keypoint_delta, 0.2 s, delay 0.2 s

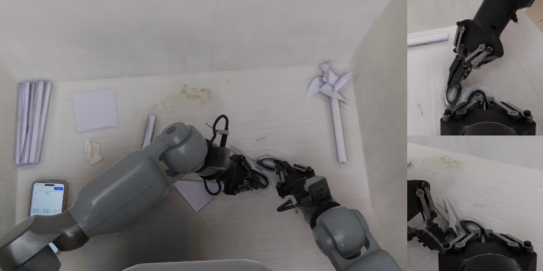R 174 1305 277, -30 74 60, 89 0 45, 7. L 135 1307 220, 65 75 -13, -19 -1 -98, 6. Camera 1325, 0 97 25, 100 0 0

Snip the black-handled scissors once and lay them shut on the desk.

R500502500505499503492499497 L509502486509499544498499534
